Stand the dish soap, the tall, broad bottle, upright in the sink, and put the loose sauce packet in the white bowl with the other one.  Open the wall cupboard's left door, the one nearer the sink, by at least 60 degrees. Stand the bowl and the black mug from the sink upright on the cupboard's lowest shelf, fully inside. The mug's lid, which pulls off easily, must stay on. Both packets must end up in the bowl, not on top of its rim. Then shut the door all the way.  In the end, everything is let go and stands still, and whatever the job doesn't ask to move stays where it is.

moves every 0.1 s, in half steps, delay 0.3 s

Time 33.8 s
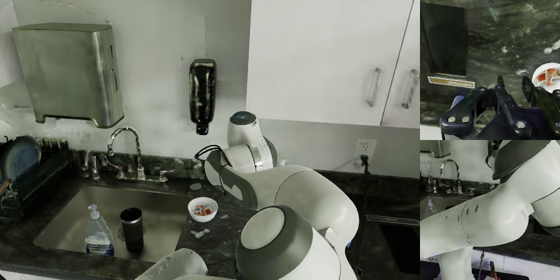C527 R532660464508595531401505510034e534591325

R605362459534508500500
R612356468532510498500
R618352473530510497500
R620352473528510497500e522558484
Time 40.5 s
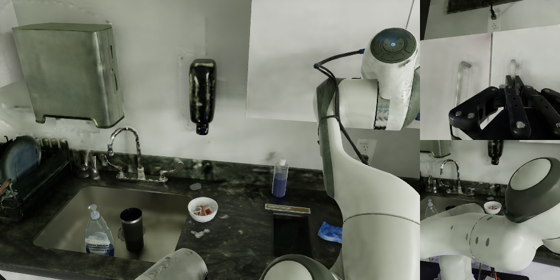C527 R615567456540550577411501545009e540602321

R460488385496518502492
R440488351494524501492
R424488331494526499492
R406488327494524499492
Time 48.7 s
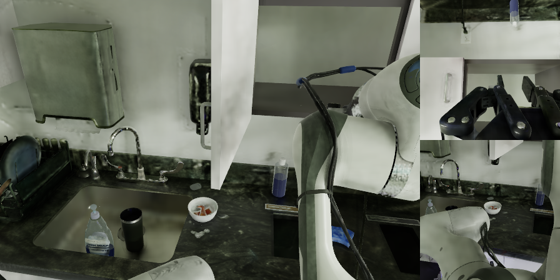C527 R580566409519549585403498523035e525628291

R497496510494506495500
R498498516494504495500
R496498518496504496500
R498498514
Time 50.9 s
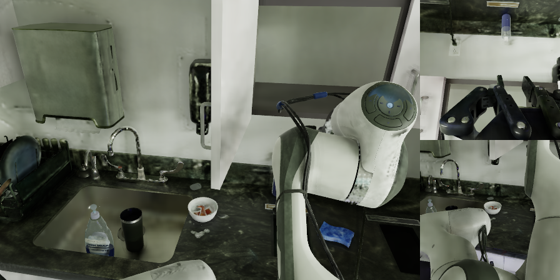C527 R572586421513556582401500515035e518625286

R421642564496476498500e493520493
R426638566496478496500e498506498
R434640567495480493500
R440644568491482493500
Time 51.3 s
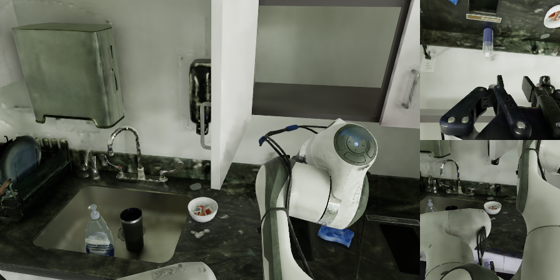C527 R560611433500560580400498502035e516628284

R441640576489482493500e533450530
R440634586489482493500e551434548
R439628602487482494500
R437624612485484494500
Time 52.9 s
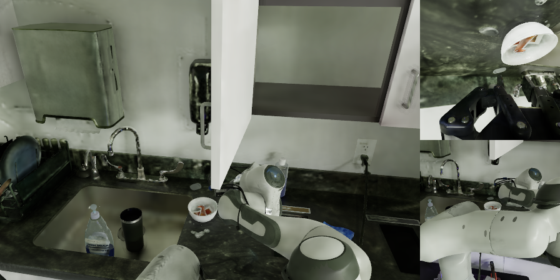C527 R512680494461566564408477467035e553619339

R503520508503502494500
R506498505503502494500
R503488508
R501488508
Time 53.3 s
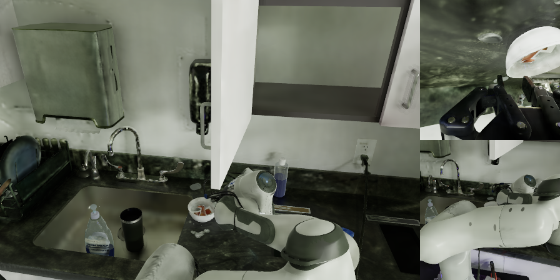C527 R509690500460567563408477467035e554621351

R501488508
R499488508
R499488508
R499488508
R499490508
R501494506
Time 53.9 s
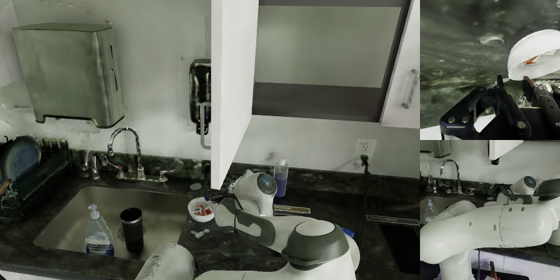C527 R510691500461567563408477468035e555621351

R502500504
hold
hold
R498502502
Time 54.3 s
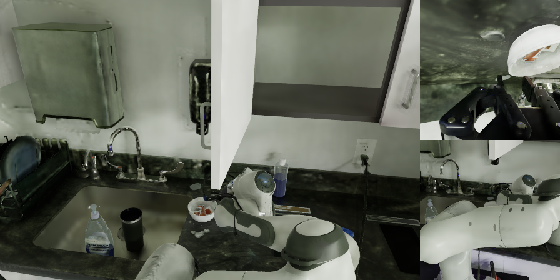C527 R510689501463567564408479468035e554621351

R496500502
R496500502
R496500502
R496500502
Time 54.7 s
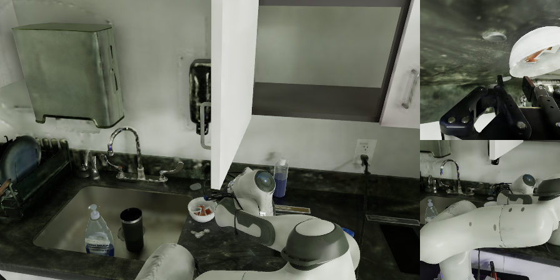C527 R510689501463568564407480468035e554621351

R496500502
R496500502
hold
hold
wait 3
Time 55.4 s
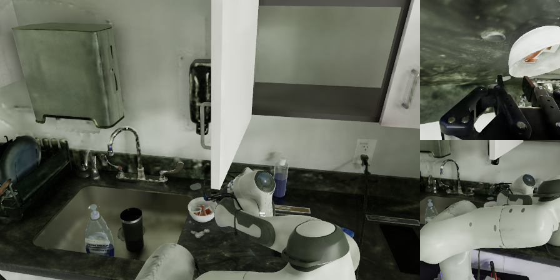C527 R510689501463567564408479468035e555622351

hold
R493522505
R487542513
R480560516
R478568522
R486544519
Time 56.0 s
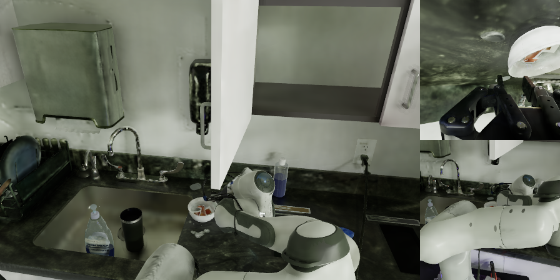C527 R509690501463567564408480467035e555622352

R496518514e502516516
R507498509e502510500
R512492503
R512492499502500500465
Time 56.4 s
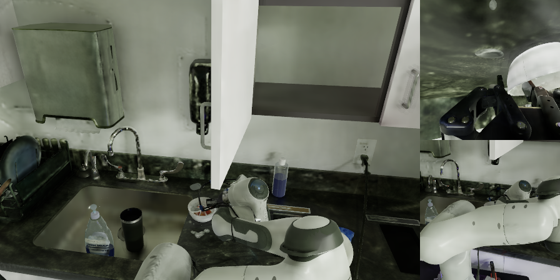C527 R505699503462568562408479467035e555624357

R508494499502500500465
R508494497502500500466
R508494497502500500483
R506494497502500502491
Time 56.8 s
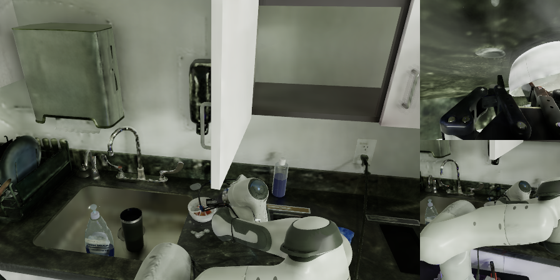C527 R506699504462568563408479467025e555626358

R506494497502500502491
R502478498502500502491
R498462498
R494442497
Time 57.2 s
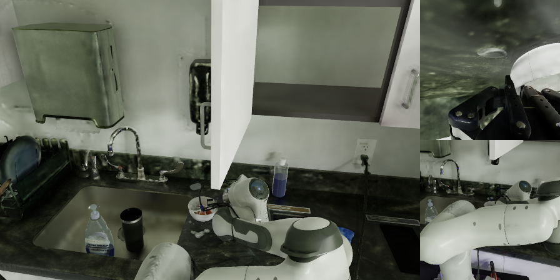C527 R506699503462568563408479467009e555626357

R490430495
R487436491
R485448486
R484474484
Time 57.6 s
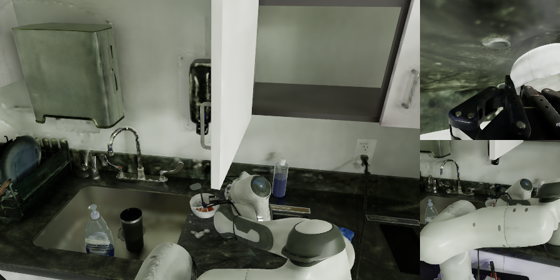C527 R508694505463567565407480468009e555626356

R482496484
R479506486
R479506486
R481506488
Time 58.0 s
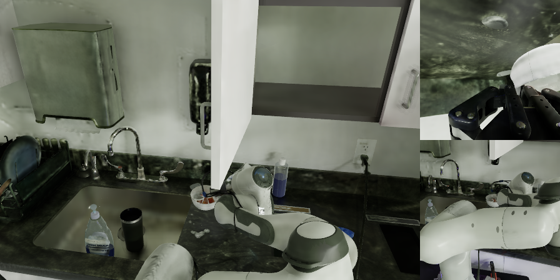C527 R509687505463566565407480468009e555624353

R481506488
R483506488
R483506488
R485504488
R491504491
R499502494
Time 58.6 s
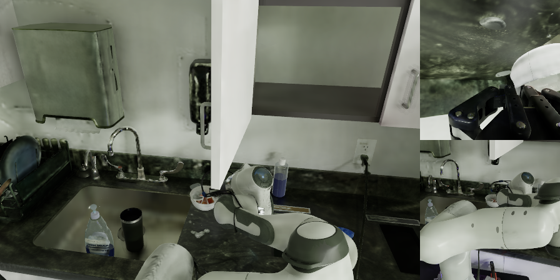C527 R508687504462566565408479467009e555624353

R504502496
R506500497
R506500499
R504498498
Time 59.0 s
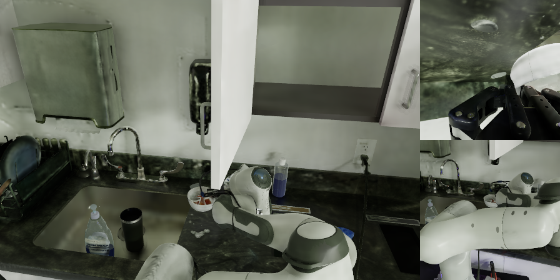C527 R506687503460566564408477467009e555624353

hold
hold
hold
hold
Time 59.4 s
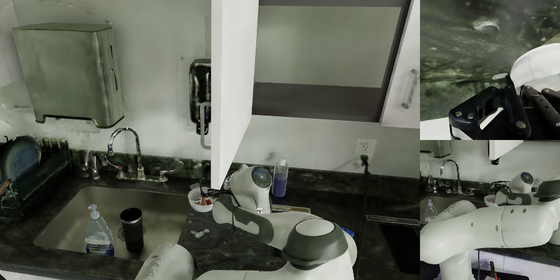C527 R507687503462567563408479467009e555622353

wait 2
R515484494500506500491
R530468483500510500491
R558444466500516500491
R578422450500522500491
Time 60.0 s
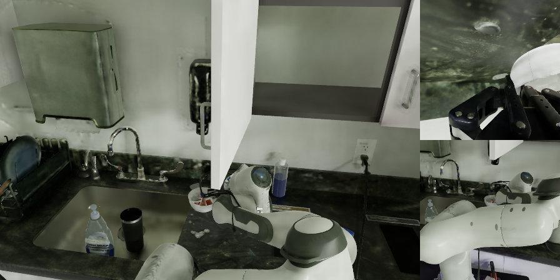C527 R507687503462567563408479467009e555621353

R600402432498528498491
R611394420496532498491
R618388414494534495491
R620386413492536495491
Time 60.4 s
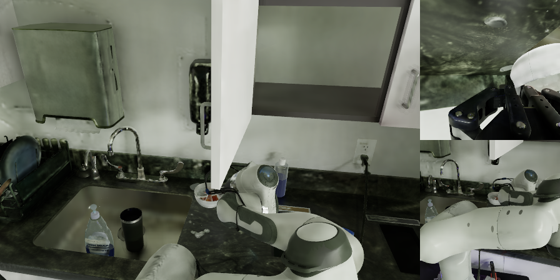C527 R515679500466565568406478474009e553618345

R618388416494536497491e446466389
R615390422494534497491e446478404
R611388428496532500491
R610384430498532500491
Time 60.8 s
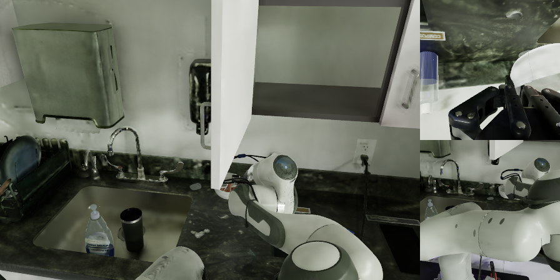C527 R534662488479566573403479491009e547611327

R604374435500528502491
R602366437500526502491
R595354440500520500491
R591344444500514500491
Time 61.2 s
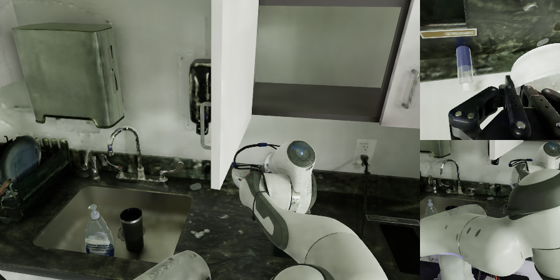C527 R550646476492567574402479508009e538607313

R578332446502508502491e500520486
R570324445e511522495
R562318446506496503491
R556316446508492503491
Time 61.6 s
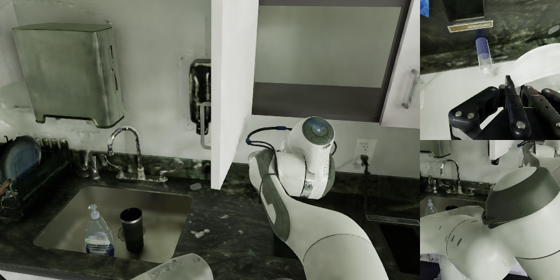C527 R561627467500569573404480519009e531603307

R554320450508490503491
R551324457508490505491
R550342481508492505491
R552360504506494505491
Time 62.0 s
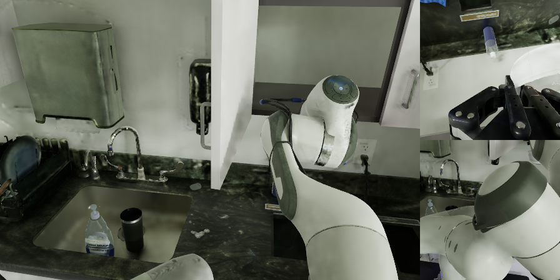C527 R568603459502569572404482521009e529601307

R555388534e541472589
R554406556500500502491e537462601
R555428585500504502491
R559446605498510502491
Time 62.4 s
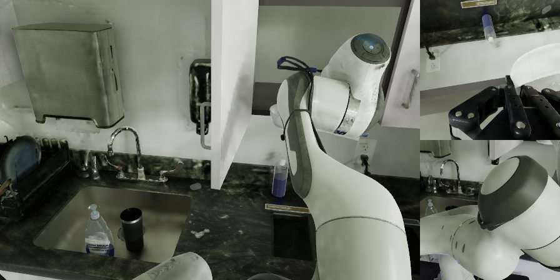C527 R572582455500567574404480518009e531598311

R563468624498514502491
R567478638500518500491
R569484642500520500491
R569486640500520498491
